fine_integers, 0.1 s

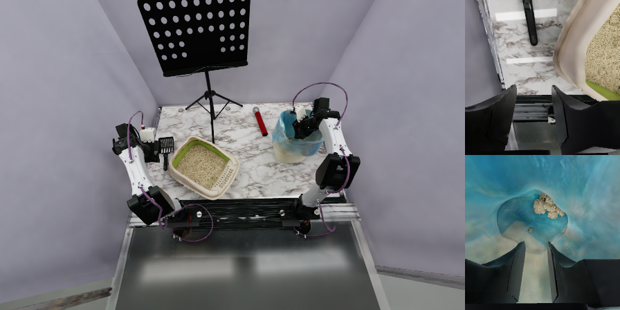R 382 -322 183, 43 33 -84, 67 -74 6, 32. L 238 427 204, 43 3 -90, -2 -100 -4, 49. Camera -156 27 961, 47 1 -88, -2 -100 -2
38195,-32228,18294,-26695,-10648,-8171,3179,23770,42661,20351,-30299,454,-6809,4943

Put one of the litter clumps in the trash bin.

36474,-31837,26442,-26236,-8809,-9166,3204,23765,42665,20340,-30294,456,-6821,5006
